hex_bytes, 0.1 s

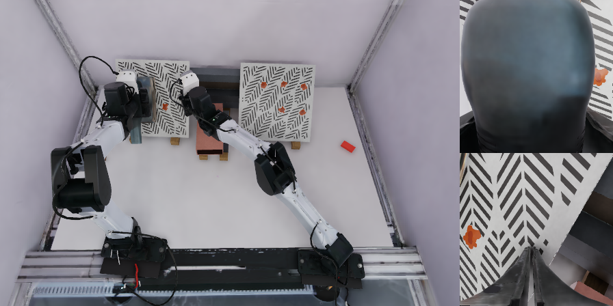R -169 798 720, -53 21 82, 84 0 55, 0. L -330 766 666, -4 44 90, 100 2 3, 65. Camera 928, 0 86 52, 100 0 0

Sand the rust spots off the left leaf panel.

800800800800800800FFF79B8088368167DA7F6B57
